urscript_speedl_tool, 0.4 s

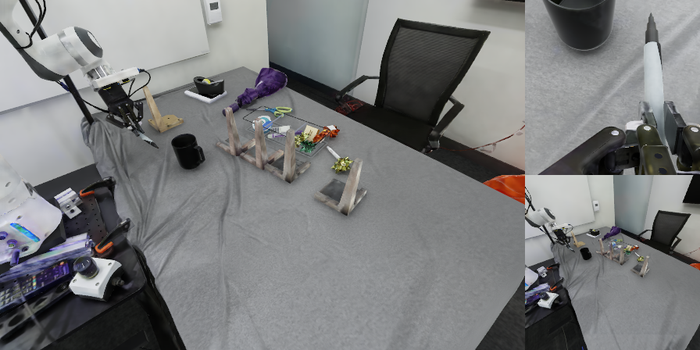R -454 482 773, 44 81 -39, -63 -3 -77, 14. Camera 611, -4 68 74, 100 6 0

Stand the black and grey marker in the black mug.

speedl(in_tool([0.128, -0.072, -0.015, 0.01, -0.80, -0.07]), a=5)
rq_move(254)
